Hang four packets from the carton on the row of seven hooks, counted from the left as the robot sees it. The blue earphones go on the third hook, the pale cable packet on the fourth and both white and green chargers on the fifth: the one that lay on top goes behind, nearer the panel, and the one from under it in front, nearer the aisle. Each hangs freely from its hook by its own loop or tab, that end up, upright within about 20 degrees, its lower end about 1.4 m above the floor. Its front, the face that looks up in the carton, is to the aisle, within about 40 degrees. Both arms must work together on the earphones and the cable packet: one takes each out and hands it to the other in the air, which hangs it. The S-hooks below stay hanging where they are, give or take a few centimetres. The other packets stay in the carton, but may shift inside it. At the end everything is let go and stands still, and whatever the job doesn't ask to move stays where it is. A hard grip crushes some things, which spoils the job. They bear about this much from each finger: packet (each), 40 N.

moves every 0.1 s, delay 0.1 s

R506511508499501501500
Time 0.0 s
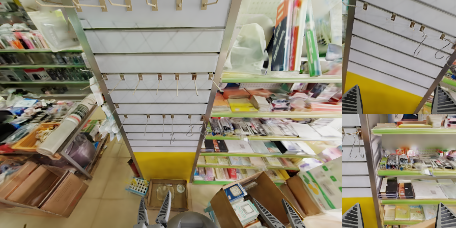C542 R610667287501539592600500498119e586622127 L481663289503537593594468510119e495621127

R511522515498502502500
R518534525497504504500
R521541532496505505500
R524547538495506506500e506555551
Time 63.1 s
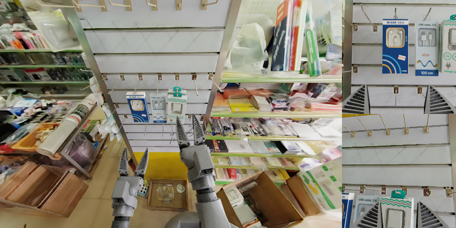C542 R515583337484470594599495516056e582659216 L458628327501488599600500498095e473653160

hold
hold
hold
hold
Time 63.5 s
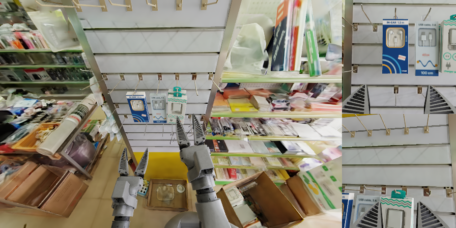C542 R515583337484470594599495516056e582659216 L458628327501488599600500498095e473653160

done
